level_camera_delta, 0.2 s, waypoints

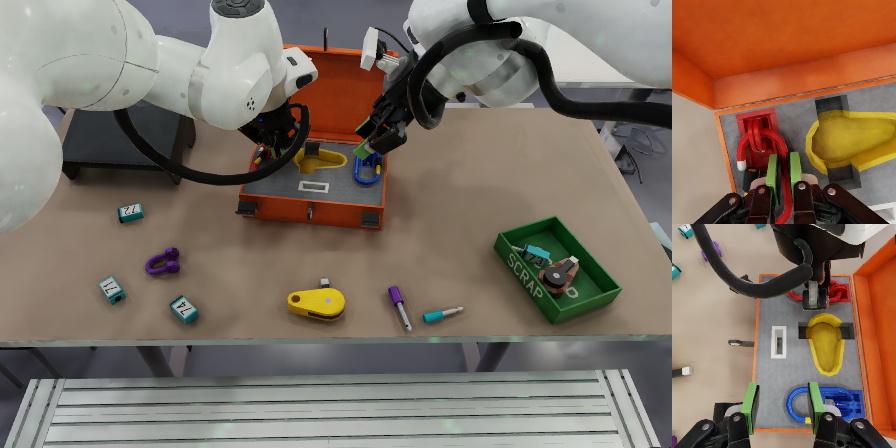R 53 547 667, -61 79 6, 10 0 100, 43. L -96 636 744, 8 96 27, 98 -2 -20, 7. Camera 713, 1 75 66, 100 -2 0

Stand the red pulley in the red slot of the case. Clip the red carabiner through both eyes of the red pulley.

R501500500500500501499 L504500502500489501514
